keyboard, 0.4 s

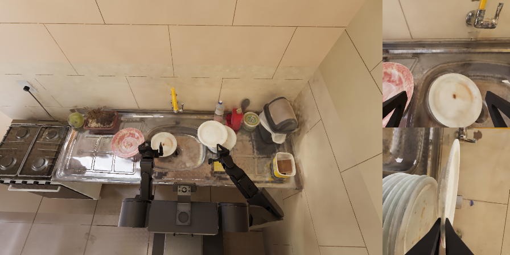R 163 1152 530, -32 19 93, -8 -98 18, 6. L -252 1132 538, 3 37 93, 100 1 -4, 99. Camera 1305, -1 87 50, 100 1 0

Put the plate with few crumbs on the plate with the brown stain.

R> a111 f18 w12 q13 x6
